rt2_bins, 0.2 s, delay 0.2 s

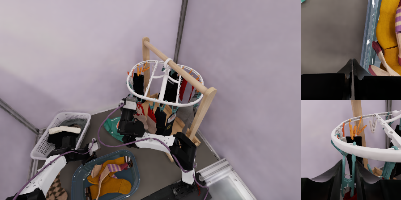R 423 -133 427, 80 -47 38, -44 -88 -19, 18. L 343 160 79, 10 -67 -73, -99 -10 -5, 0. Camera -59 -41 916, 63 -26 -73, -38 -92 0

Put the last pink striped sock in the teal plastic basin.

0 127 128 127 127 129 129 220 131 127 143 128 128 128 216
